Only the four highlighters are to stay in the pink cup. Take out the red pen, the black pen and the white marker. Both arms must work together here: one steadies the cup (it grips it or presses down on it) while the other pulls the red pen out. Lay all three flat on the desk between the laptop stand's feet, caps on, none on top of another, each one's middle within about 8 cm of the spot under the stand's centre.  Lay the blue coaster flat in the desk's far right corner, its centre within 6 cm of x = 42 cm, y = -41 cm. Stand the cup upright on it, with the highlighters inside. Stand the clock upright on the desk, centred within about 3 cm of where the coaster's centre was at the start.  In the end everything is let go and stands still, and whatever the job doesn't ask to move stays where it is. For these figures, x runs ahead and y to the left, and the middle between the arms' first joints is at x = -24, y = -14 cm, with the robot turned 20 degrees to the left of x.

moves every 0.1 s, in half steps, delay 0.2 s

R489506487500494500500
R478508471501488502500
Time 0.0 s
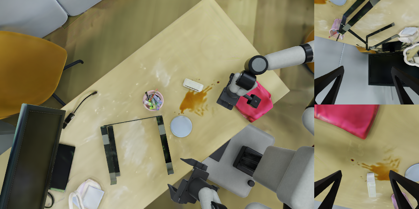C586 R573774284501600501454502411089e651706309 L515716212446580527456501410089e560698117

R462520447499480503500
R447524435499474503500e433558488
R434530419497468503500e410556483
R423524418500464506500
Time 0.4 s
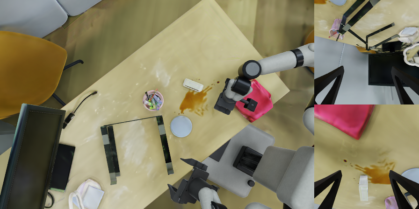C586 R570779277502600501462502408089e646715308 L515716212446580527456501410089e560698117

R418524415500464506500
R426530406497462503500e391538462
R431526417497466505500e400516463
R433516429498472507500
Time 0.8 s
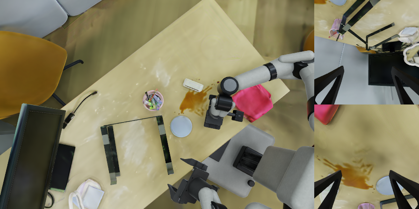C586 R558787262503600501485501401089e628727303 L515716212446580527456501410089e560698117

R438518451499482504500
R448530462499488503500e438506465
R458528480499494503500e453494477
R465518490
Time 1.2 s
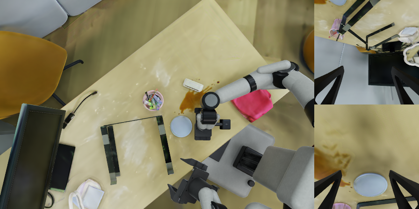C586 R547794251501600501500501400089e613731296 L515716212446580527456501410089e560698117

R475502495
R487496494e489492497
R492492494
R493494498
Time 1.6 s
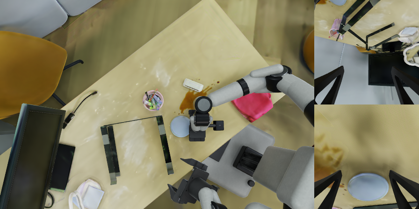C586 R542799249501600501502501400089e608731293 L515716212446580527456501410089e560698117

R495494497
R495494497
R497494497
R497496497
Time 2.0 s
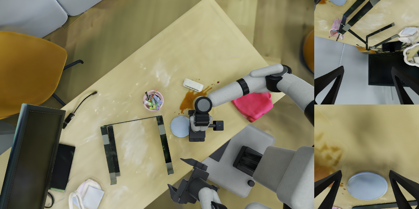C586 R542798249501600501502501400089e607730293 L515716212446580527456501410089e560698117

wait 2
R495502497
R491506497
R489510497
R491510499e486488496
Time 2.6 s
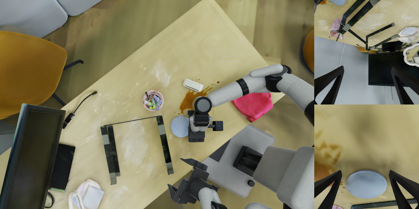C586 R541798249500600500502500400089e607730292 L515716212446580527456501410089e560698117

R491506499e487486498
R490504503
R489504499
R492506501
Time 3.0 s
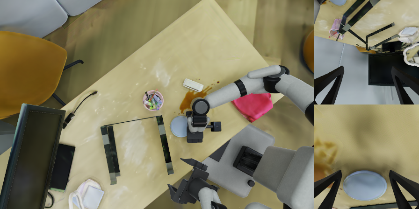C586 R540800248501600500503500400089e605729292 L515716212446580527456501410089e560698117

R492506501
R492504501
R490502501
R490500501
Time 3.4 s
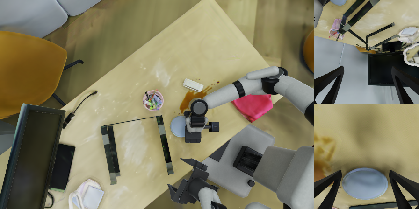C586 R538801248500600501503501400089e603729290 L515716212446580527456501410089e560698117

R488500502
R490500501
R490500501
R492500502
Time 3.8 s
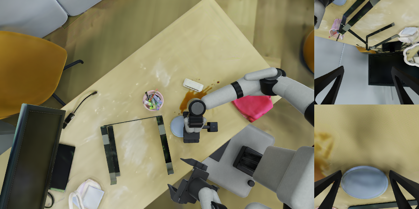C586 R536801248500600500502500400089e602729289 L515716212446580527456501410089e560698117

R494500502
Re494492500
Re496492501
hold
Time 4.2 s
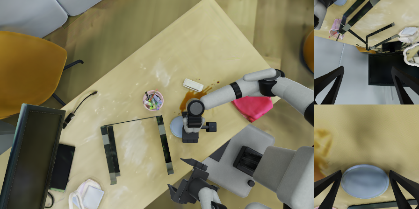C586 R535801248500600500502500400089e601729289 L515716212446580527456501410089e560698117

R501504504
R501502504
hold
hold
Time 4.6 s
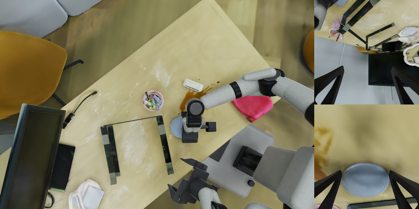C586 R535801248500600500503500400089e601728289 L515716212446580527456501410089e560698117

R504500501
R509500501
R511500501
R513500500
R508504499
R506508500
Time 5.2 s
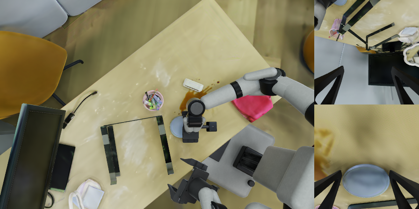C586 R536801248500600500503500400089e601728289 L515716212446580527456501410089e560698117

R504506501
R500504500
R494502500
R491502499
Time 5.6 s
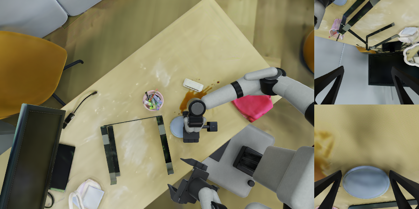C586 R536801248500600500503500400089e602729290 L515716212446580527456501410089e560698117

R491498497
R492496496
R495498497
R497498499
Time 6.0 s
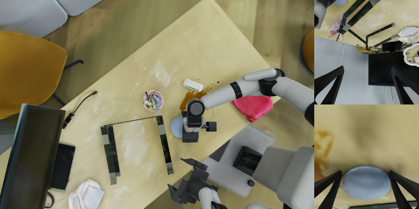C586 R535802248500600501502501400089e601729289 L515716212446580527456501410089e560698117

R497498499
R497498499
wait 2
R497500499
R499504498
R500506500
R500506500
R502506499499500498460
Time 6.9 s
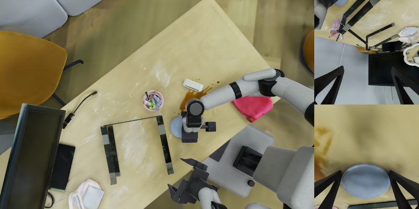C586 R535802248500600501503501400089e601729289 L515716212446580527456501410089e560698117

R502506499499500498460
R503506501500500500460
R504506501500500500460
R504506501500502500460
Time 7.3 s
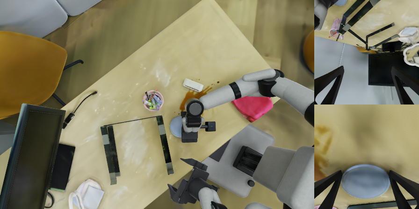C586 R534802248500600500504500400088e600729288 L515716212446580527456501410089e560698117

R504494499
R504480499
R503472503
R501468508
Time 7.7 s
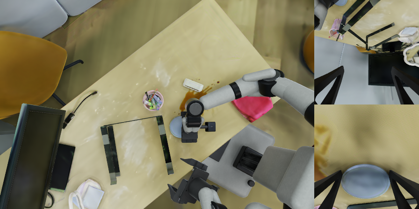C586 R535801247500600499503499400088e600729289 L515716212446580527456501410089e560698117

R499468511
R502470508
R502470508
R502480508e494470508
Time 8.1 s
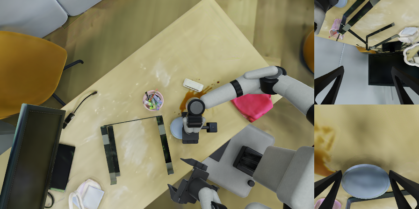C586 R535795247500600498503498400088e600725290 L515716212446580527456501410089e560698117

R502492508e495478504
R502498506
R502500506
R503500503
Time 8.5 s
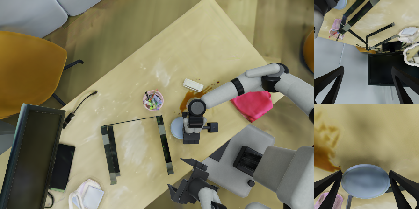C586 R535792247500600499503499400088e600721292 L515716212446580527456501410089e560698117

R503500503
R501500504
hold
hold
hold
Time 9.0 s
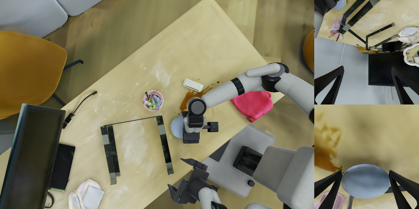C586 R535792248500600500503500400088e600720292 L515716212446580527456501410089e560698117

hold
R506496517502506499490
R509490535502512499490
R515482565503520501490
R517476585503526503490
R520470607503534503490
R524466614503538503490
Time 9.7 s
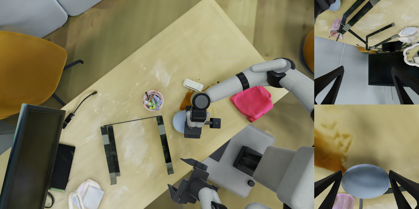C586 R538790256500600501493501400088e605717296 L515716212446580527456501410089e560698117

R528466617505540503490
R528466617505540503490
R526470618504540505490
R526476618504542505490
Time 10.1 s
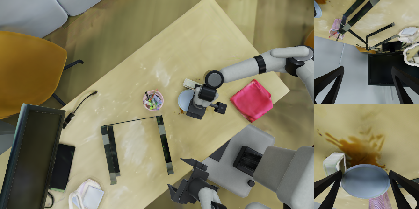C586 R543783280499600504464503407088e619708305 L515716212446580527456501410089e560698117

R526490620505546503490
R526500618505548503490
R524512618504552505490
R528522617504554505490
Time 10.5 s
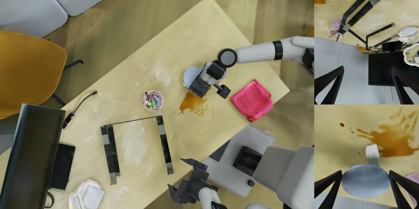C586 R547780300497600508441505419088e628702308 L515716212446580527456501410089e560698117

R529530615503554503490
R526530612503554503490
R524530612503554503490e509526501
R523530610503554503490e503532501
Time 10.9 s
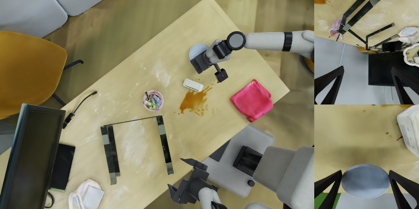C586 R551783324497599512415504447088e634701309 L515716212446580527456501410089e560698117

R526534605503554503490
R525536597501552502490
R515530577501542504490
R508524565501534504490
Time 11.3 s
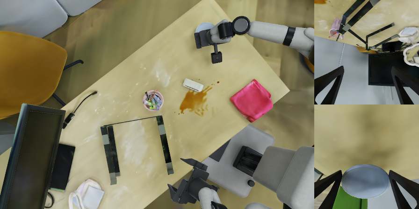C586 R556788348499599517401502483088e634706309 L515716212446580527456501410089e560698117

R503534543501520502490
R500542532498512501490
R497546511
R493542498
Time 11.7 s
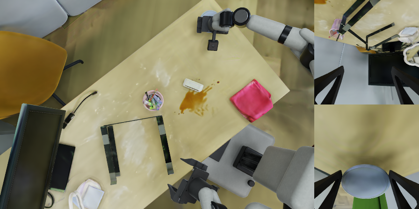C586 R559793362502598519400501505088e630711309 L515716212446580527456501410089e560698117

R491528492
R491516492
R494506496500500500514
R495504497
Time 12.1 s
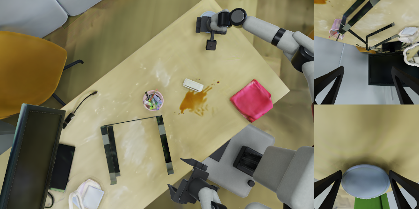C586 R559799363502598518400501506088e626715307 L515716212446580527456501410089e560698117

R497504497
R496504495
R497504497
R497504497
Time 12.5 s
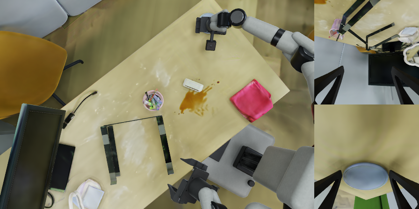C586 R559800363502598518400501506089e625715307 L515716212446580527456501410089e560698117

R499504496
R501504497
hold
hold
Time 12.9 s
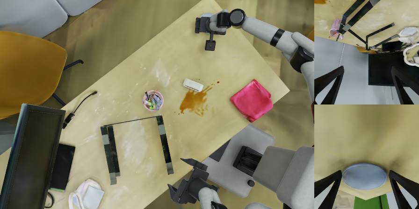C586 R559800363502598518400501506089e625715307 L515716212446580527456501410089e560698117

hold
R499490484
R498482467
R503466463498502501500
R513454475498506501500
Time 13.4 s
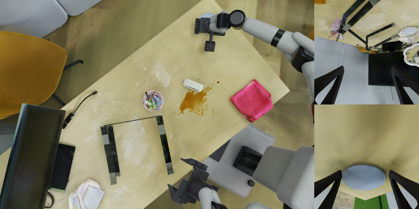C586 R557799360500598518400499506089e627715307 L515716212446580527456501410089e560698117

R517456475497522505500
R516466465492536509500
R515474455490546514495
R519482454488550514495
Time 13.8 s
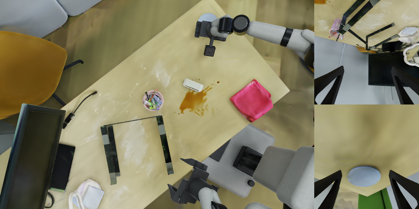C586 R556791353497599515401494516089e635709309 L515716212446580527456501410089e560698117

R517488448487552517494
R514484451489552518500
R513482450489552518495
R513484450487552517500
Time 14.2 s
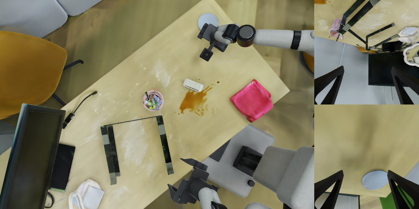C586 R557786342488599508415486551082e642703310 L515716212446580527456501410089e560698117

R510484446487552517495
R507484445488552516500
R500476441489552518495
R499478439489552518500
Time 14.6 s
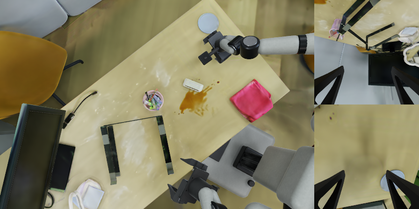C586 R558783331478597505443483580076e647701310 L515716212446580527456501410089e560698117

R499482433489552518495
R498484429487552517500
R495484420487552517491
R492482423483544518493e472396486
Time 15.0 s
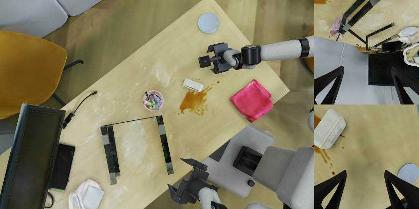C586 R556777318465593508480484597070e648702310 L515716212446580527456501410089e560698117

R490490442491528511500e417294458
R487468460498540513500e365218407
R474436464507558523500e335204366
R493448473512564519500e339228353
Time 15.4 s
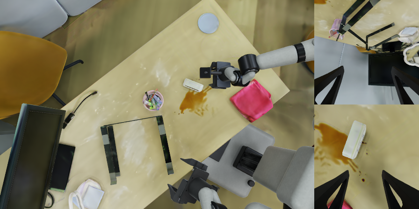C586 R555780300462592501501499600062e643697308 L515716212446580527456501410089e560698117

R516460529529572512500e351254344
R521482609544572507500e372304359
R505490658553564508500e395360383
R489494655549544509500e423426420
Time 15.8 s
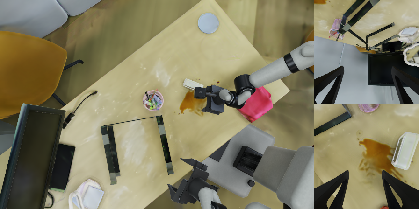C586 R549778273457589487515521597062e626678301 L515716212446580527456501410089e560698117

R466496578528514510500e454488469
R472506497504498505500
R504516492
R508504504
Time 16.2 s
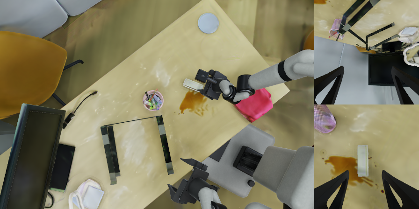C586 R546778293452586519537500593062e613664288 L515716212446580527456501410089e560698117

R506502506
R506502506
R506502506
R504500505
R501500504
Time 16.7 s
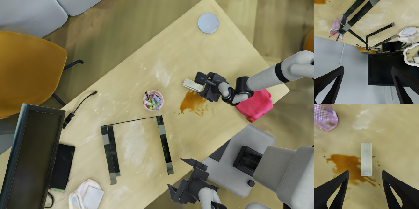C586 R546779292453586518537500593062e612665288 L515716212446580527456501410089e560698117

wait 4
R495514504
R489530504500498500500
R480552502
R471562495
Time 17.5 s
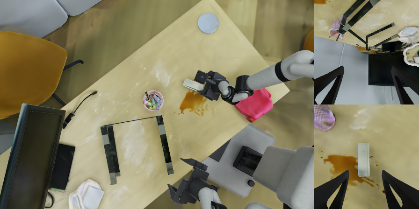C586 R547780294453586520538499592062e611667289 L515716212446580527456501410089e560698117

R470556493e478560518
R469544489498494501500e487554517
R482532495498496501494
R494526506501500497494
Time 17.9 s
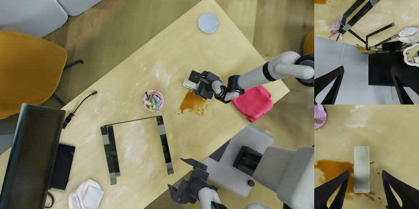C586 R541790295453586518536500593062e606676290 L515716212446580527456501410089e560698117

R494514496500498500488
R494506489498498501488
R494502489498498501488
R495500491498498501488
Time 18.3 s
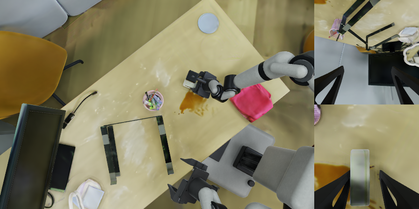C586 R541795297454587519537499593048e604680291 L515716212446580527456501410089e560698117

R495500491498498501488
R495500491500498500488
R495500491500498500488
R496500493500498500488
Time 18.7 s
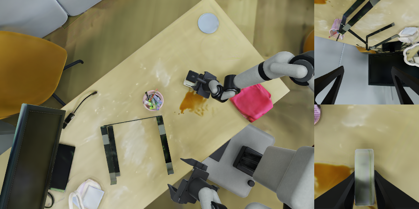C586 R541795297454587519537499593030e604680291 L515716212446580527456501410089e560698117

R497500497500500500494
R499500498500500500494
R499486496500500500494
R498472494500500500504
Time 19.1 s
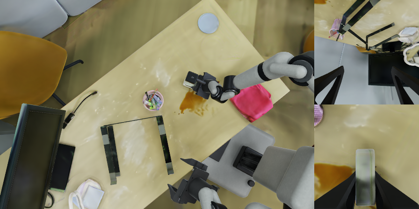C586 R540795296454587518536499593028e604680291 L515716212446580527456501410089e560698117

R499468492
R495464504
R499476511
R503490510
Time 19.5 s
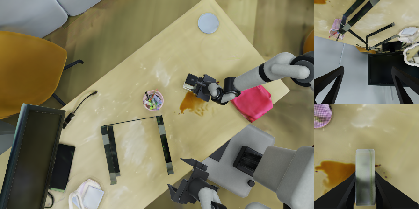C586 R539791293453587516535501594028e604678291 L515716212446580527456501410089e560698117

R506498511
R506498511
R506498511
R506498511
R504498507
R504498505
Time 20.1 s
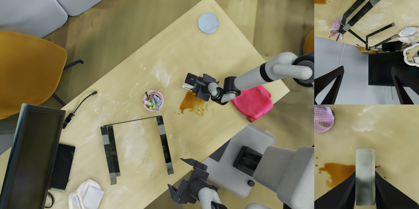C586 R539789293453587517535500594028e605676290 L515716212446580527456501410089e560698117

hold
hold
hold
hold
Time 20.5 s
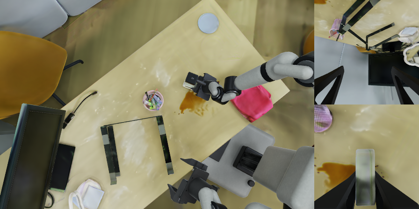C586 R539789294454587518536500593028e605676290 L515716212446580527456501410089e560698117

R495500485500490500500
R490500470500482500500
R482500445500466500500e502510506
R475500418498452501500e498512507
R470500409494448502500
R481506409497446499500
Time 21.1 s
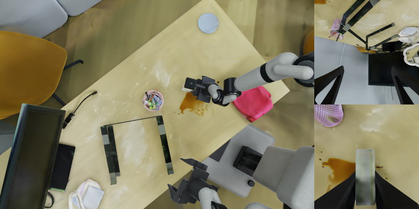C586 R537788288451586512520498598028e605675290 L515716212446580527456501410089e560698117

R474504399498442501500
R467498399498440501500
R470500402500440500500e474510485
R472500406500442500500e477514488
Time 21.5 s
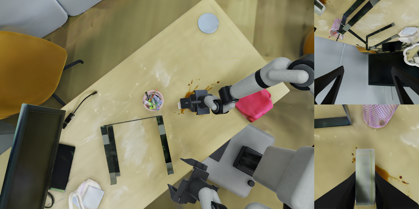C586 R533789270451587492483500599028e601676287 L515716212446580527456501410089e560698117

R474498412496450501500
R484504425497456499500
R488508443497468499500
R490514457499478498500e487524498
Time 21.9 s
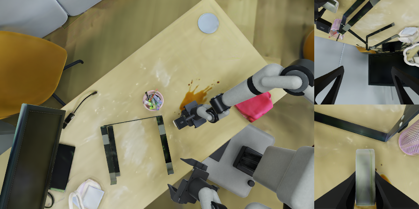C586 R528788254456586475448499586028e596677284 L515716212446580527456501410089e560698117

R494526477499488498500e492536509
R499534484496496499500
R504530499
R502518493
